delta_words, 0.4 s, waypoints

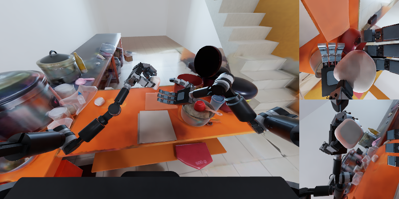R 117 385 573, -87 -50 4, 50 -87 3, 114, tips -109 -41 144, -160 -172 132, -134 -193 131, -109 -214 122. L 25 346 574, 79 61 -5, 3 5 100, 40, tips -106 58 137, -122 126 123, -89 138 133, -56 143 123. Base. Camera 686, 0 66 75, 100 0 0

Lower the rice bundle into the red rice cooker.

R tipaway 0 close 1t500499500i500500500m500500500r500500500 L left 1 away 1 tipaway 0 close 2t500500500i500500500m500500500r500501500 B502490510
